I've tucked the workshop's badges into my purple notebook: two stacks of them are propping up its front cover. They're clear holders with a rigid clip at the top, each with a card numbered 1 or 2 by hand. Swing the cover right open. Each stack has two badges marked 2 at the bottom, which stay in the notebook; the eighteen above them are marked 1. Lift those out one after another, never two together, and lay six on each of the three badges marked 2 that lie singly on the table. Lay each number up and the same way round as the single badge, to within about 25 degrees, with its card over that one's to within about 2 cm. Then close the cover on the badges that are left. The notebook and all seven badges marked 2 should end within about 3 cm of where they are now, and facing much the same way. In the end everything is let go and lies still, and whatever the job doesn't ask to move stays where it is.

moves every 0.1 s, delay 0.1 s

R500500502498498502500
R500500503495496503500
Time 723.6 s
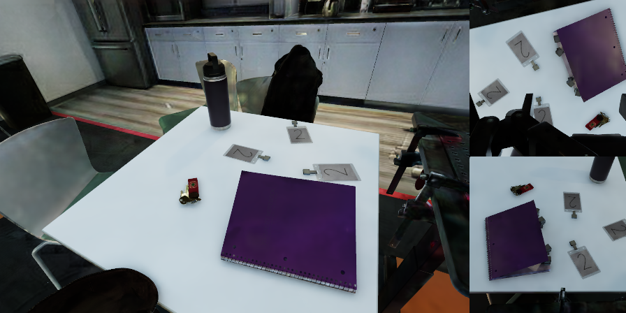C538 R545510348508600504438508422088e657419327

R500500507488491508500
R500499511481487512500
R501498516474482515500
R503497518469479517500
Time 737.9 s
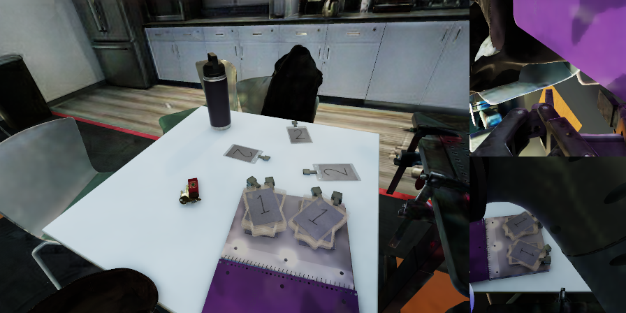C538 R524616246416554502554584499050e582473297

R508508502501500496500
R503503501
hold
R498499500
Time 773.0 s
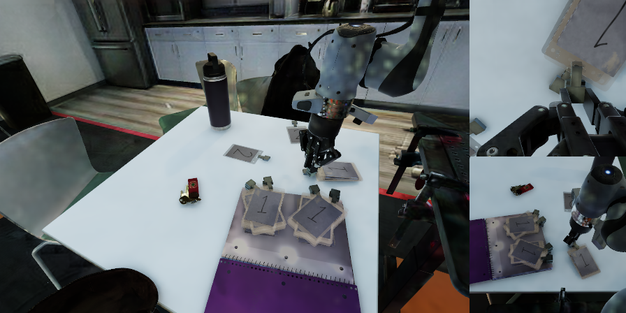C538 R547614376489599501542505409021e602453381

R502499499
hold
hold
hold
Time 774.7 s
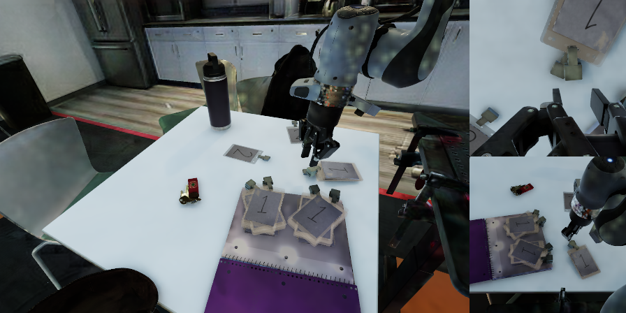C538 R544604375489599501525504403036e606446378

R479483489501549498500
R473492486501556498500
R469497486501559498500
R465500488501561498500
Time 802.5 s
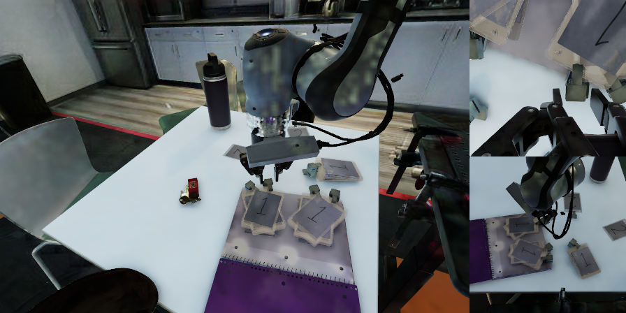C538 R516611362504600508401505489032e585455357

R499500500500501501468
R499500500500499501478
R499500500500499501480
R499500500500499501480
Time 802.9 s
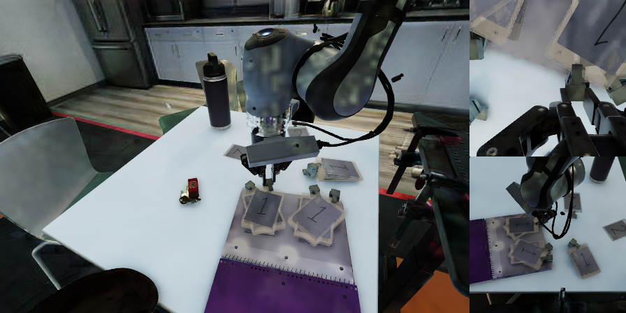C538 R516610362504600508401505489021e585455357

R499497500500499501480
R499493500
R500486501
R500480501
R504473501500493500490
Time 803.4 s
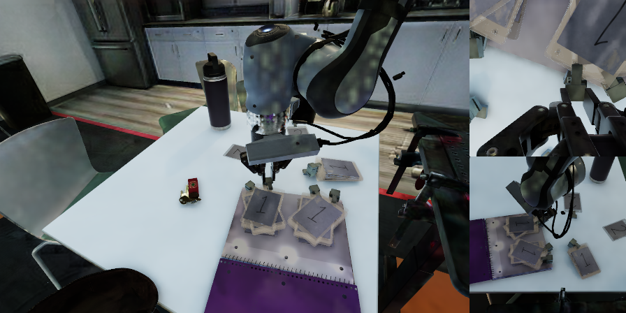C538 R515608363503600508401504489021e587453357

R508468501500487499490
R516470504501476498490
R522473507502468497490
R529482511503457497490
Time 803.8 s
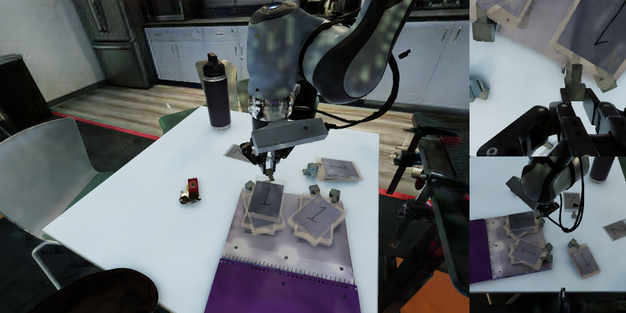C538 R517600363501600509405504470021e591448357

R533489512503449498490
R534495512503444500490
R535498512503441501490
R535498512503440502490
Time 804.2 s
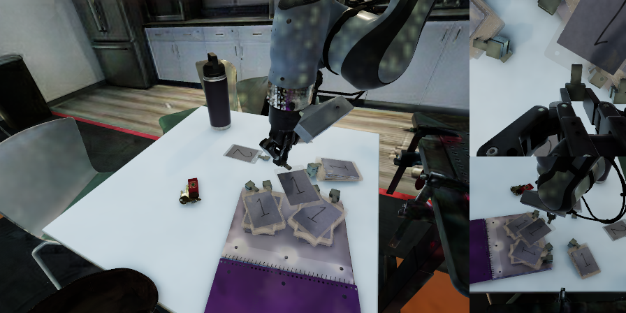C538 R526598367496599512434507425021e597443360

R534497512503440502490
R533496513502440502490
R532496513502441503490
R530497513502446503490
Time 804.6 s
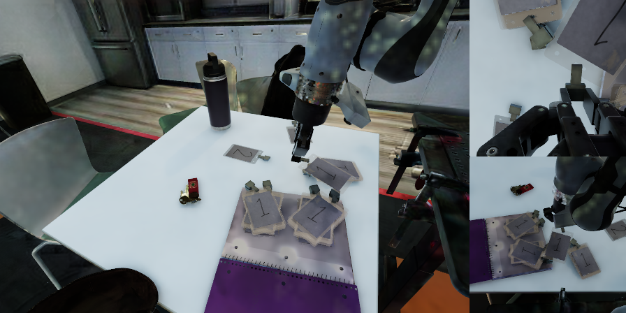C538 R535598370488599510481508402021e601441364

R530498513502451504490
R525505510501461503490
R520511508501469503490
R513519506500479502490
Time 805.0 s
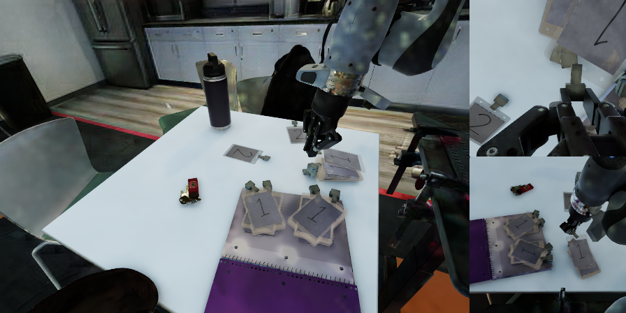C538 R546598374482598504531509405021e605441370

R507527504500487501490
R498530503499495501490
R492530504
R489526505
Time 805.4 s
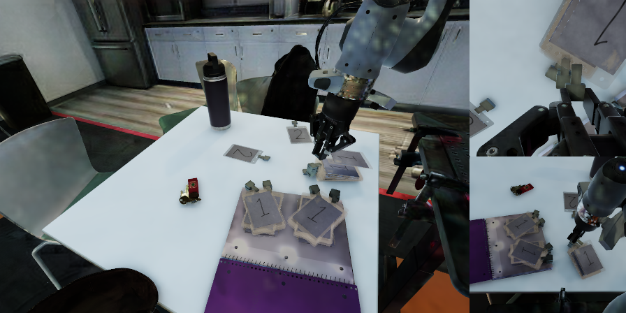C538 R551602374482598502542510410020e605444374

R488521504
R488515504
R489510504
R490507505
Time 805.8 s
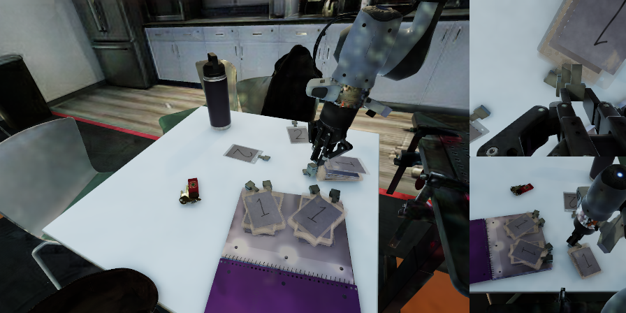C538 R550607374482598501542508410020e605448379

R491506505
R492506505
R493506505
R494506504
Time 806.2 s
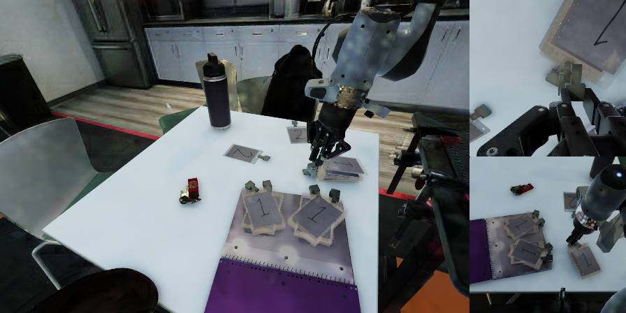C538 R549607375481598501542509409020e604449380

R496505502
R498504501
hold
hold
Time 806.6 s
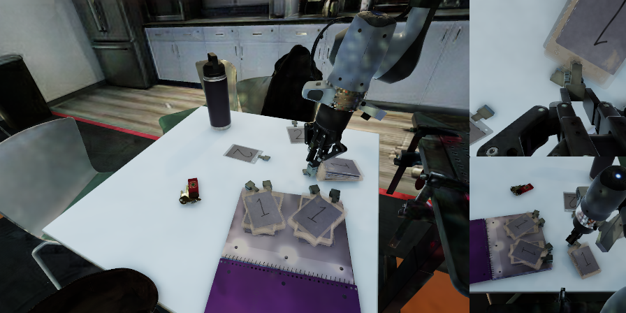C538 R548609376481598501541509409020e604451381

hold
R501498500
R501498500
R501498500
R501498500
R501498500
R501498500
R501498500
R501498500
R501498500
R501498500
R501498500
R501498500
R501498500
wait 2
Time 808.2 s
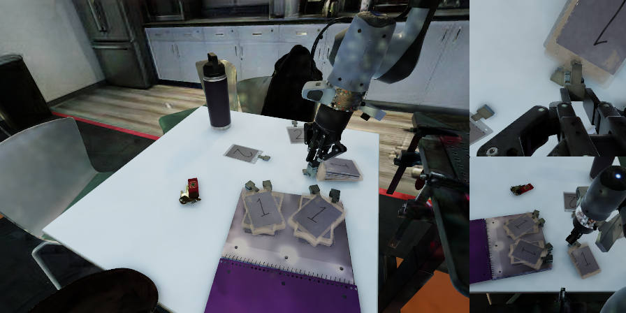C538 R548608376480598501541509409020e604451381

hold
hold
hold
hold
R500500500500500500516
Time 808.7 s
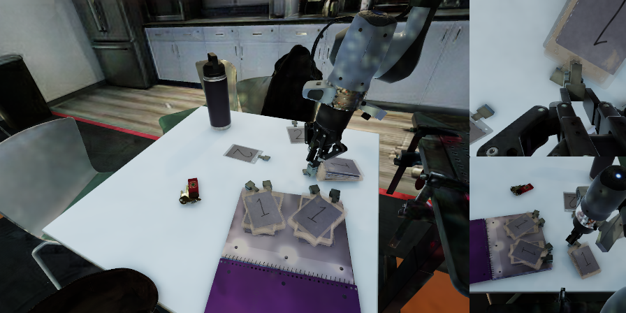C538 R548608376481598501541509409021e604451381

R500500500500500500516
R500499500500500500516
R500498500500500500508
R500493500
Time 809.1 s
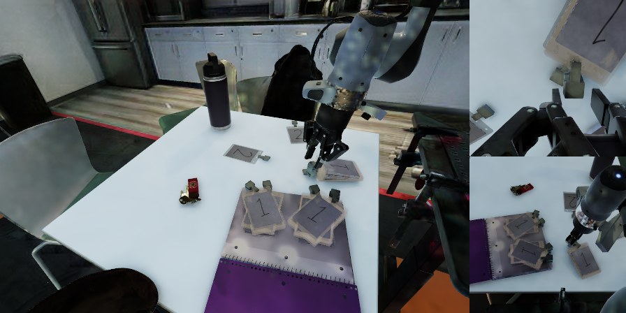C538 R548608376480598501541509409037e604450380

R500487500
R492480497500508499500
R484473494500515498500
R467475488500531497500
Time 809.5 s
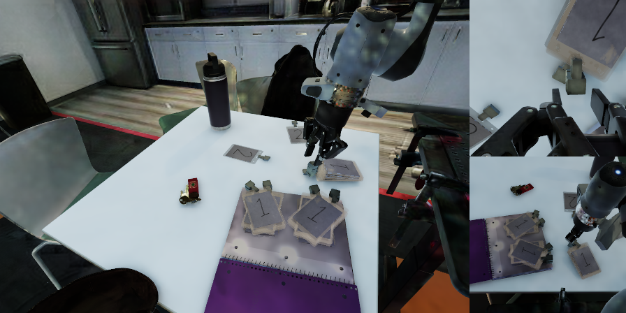C538 R545605376482598503533509406037e603447376

R456479484500543495500
R447487482499553493500
R441494479498558493500
R434502480496561494500
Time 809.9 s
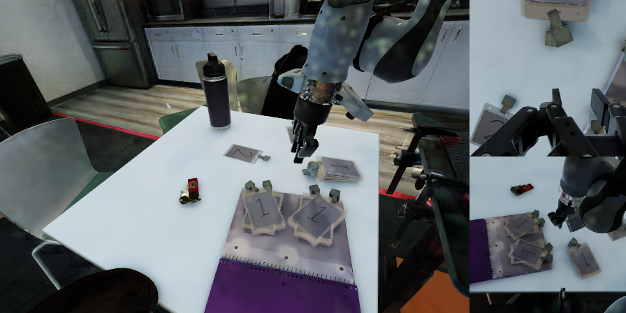C538 R531599370491599510483509402037e600444367

R429509481495562495500
R430520483495552496500
R432531485494542497500
R446539489495527498500
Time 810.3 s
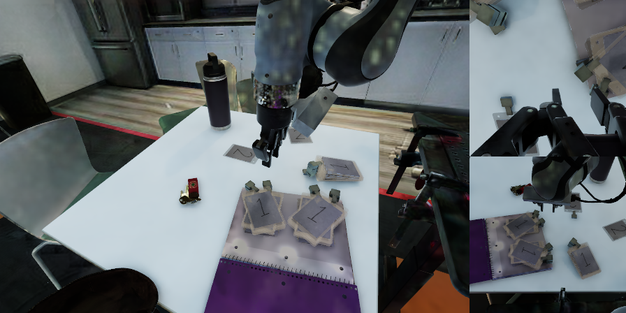C538 R513597363500599510435508425037e593448362

R459542493496516498500
R474541498497508499500
R484537502498505499500
R490530504498503499500
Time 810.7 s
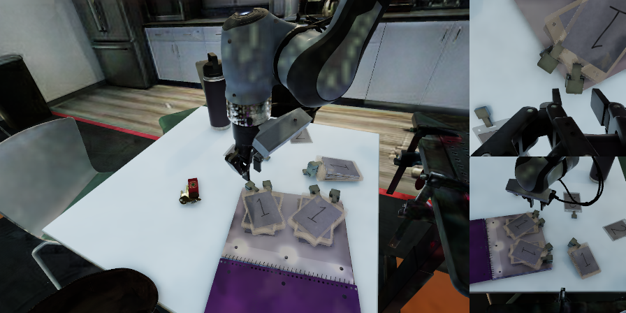C538 R504605360502600508426507433037e586457362

R492525504
R492520503
R493518502
R493515502
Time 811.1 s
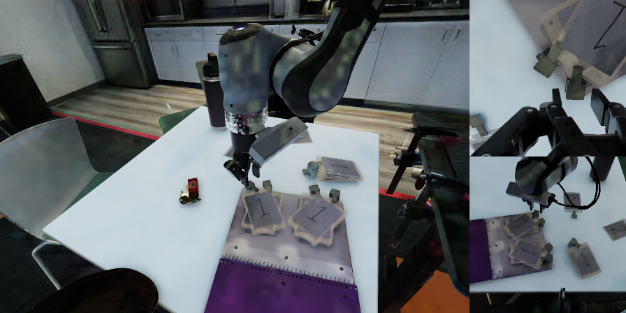C538 R504608361503600507426507433037e584460363

R494514502
R494513502
R494512503
R494512503
R495512503
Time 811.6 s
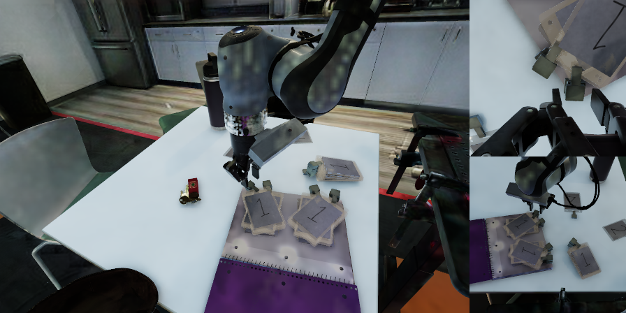C538 R504609361503600507426507433037e584461363

R495511502
R496509500
R497505500
R498501499
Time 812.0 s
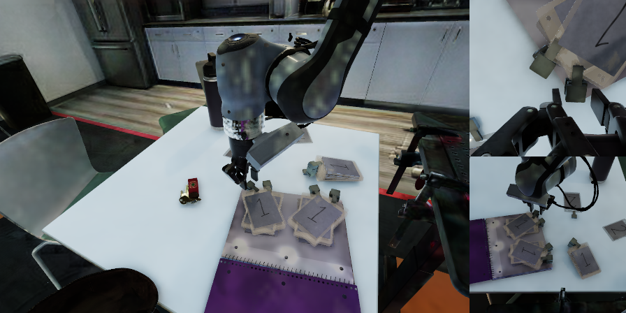C538 R503612361504600507425507434037e582464364

R499498500
R500497500
R501497500
R502498500
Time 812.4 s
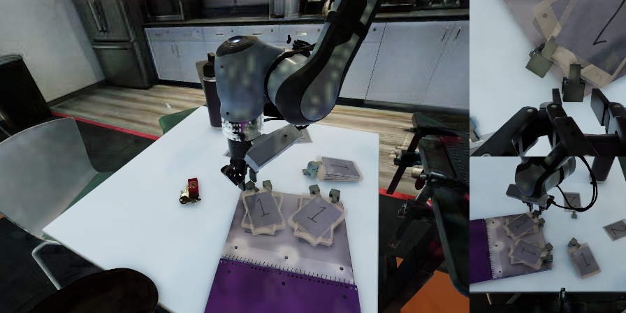C538 R502612361503600506425506434037e582464364

R502498500
R502498500
R502498500
R502498500
R502498500
R502498500
R502498500
R502498499
R502498499
R502499499
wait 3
